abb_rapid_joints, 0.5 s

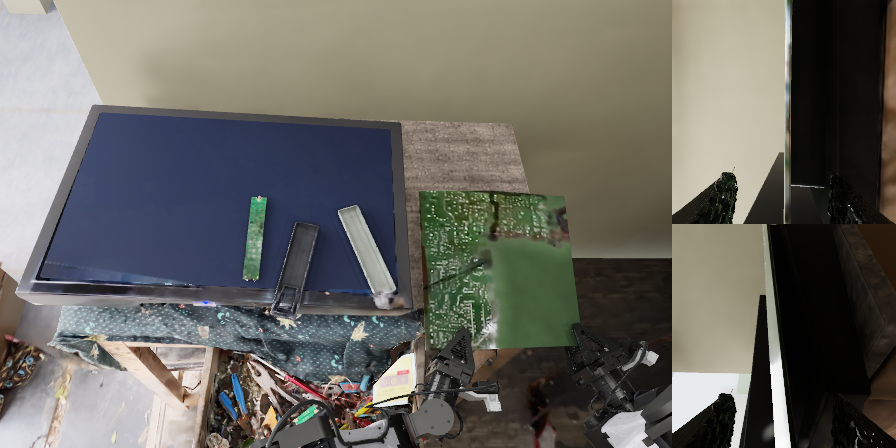R joints -58 133 40 86 -81 81, 324 -517 52, 92 38 -4, -3 -4 -100, 48. L joints -73 170 121 58 -47 99, 320 -293 46, 90 -43 9, 10 0 -100, 47. Camera 17 6 969, 52 -6 -85, -2 -100 5
T_ROB_R: MoveAbsJ [-58.3,133.1,39.7,85.9,-80.8,80.8], vmax, fine, tool0;
T_ROB_R: g_MoveTo 48.1;
T_ROB_L: MoveAbsJ [-72.7,170.5,120.6,58.1,-47.1,98.6], vmax, fine, tool0;
T_ROB_L: g_MoveTo 47.1;

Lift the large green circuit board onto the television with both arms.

T_ROB_R: MoveAbsJ [-58.3,132.7,39.6,86.3,-80.8,80.8], vmax, fine, tool0;
T_ROB_R: g_MoveTo 47.7;
T_ROB_L: g_MoveTo 46.2;
